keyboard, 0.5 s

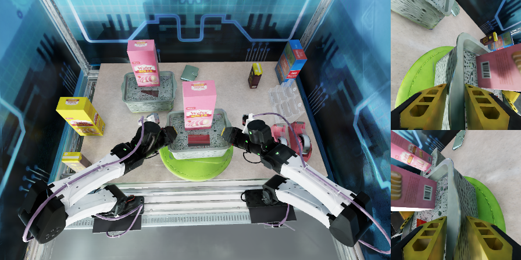R 143 774 414, -57 54 62, 73 68 7, 27. L -80 775 415, 45 56 69, 74 -67 5, 26. Camera 931, 2 87 48, 100 -2 0

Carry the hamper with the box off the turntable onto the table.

R> d2 r11 w2 i1 l1 x27 L> a2 r11 w2 i1 j1 x26
